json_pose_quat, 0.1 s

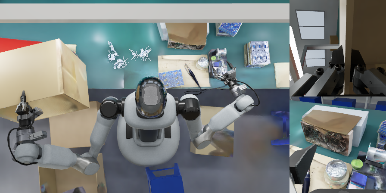R 296 -449 224, 89 37 -26, 39 -92 0, 98. L 56 610 539, 97 20 -16, -15 -9 -99, 5. Camera -121 24 1600, 15 0 -99, 0 -100 0
{"right": {"position": [0.296, -0.449, 0.224], "rotation": [0.120, -0.777, -0.158, -0.597], "gripper": 0.098}, "left": {"position": [0.056, 0.610, 0.539], "rotation": [0.491, -0.606, 0.462, -0.422], "gripper": 0.005}}

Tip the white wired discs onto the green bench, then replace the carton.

{"left": {"position": [0.032, 0.625, 0.537], "rotation": [0.488, -0.632, 0.451, -0.398], "gripper": 0.000}}
